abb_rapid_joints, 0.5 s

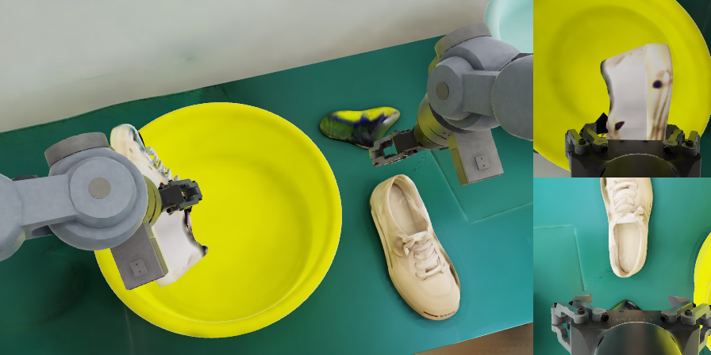R joints -99 -61 43 107 -27 30 -16, 480 -263 180, 22 -1 -98, -17 98 -5, 103. L joints 124 44 -91 -126 8 9 63, 415 112 196, 34 -6 -94, -26 95 -16, 83. Camera 106 -12 943, 42 -3 -91, -8 -100 0
T_ROB_R: MoveAbsJ [-98.7,-60.8,43.2,107.2,-26.7,30.4,-15.9], vmax, fine, tool0;
T_ROB_R: g_MoveTo 102.7;
T_ROB_L: MoveAbsJ [124.1,44.4,-91.0,-125.6,8.4,8.5,63.4], vmax, fine, tool0;
T_ROB_L: g_MoveTo 82.5;

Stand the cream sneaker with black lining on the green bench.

T_ROB_R: g_MoveTo 103.1;
T_ROB_L: MoveAbsJ [121.3,32.2,-89.7,-128.9,10.3,2.9,61.6], vmax, fine, tool0;
T_ROB_L: g_MoveTo 41.3;
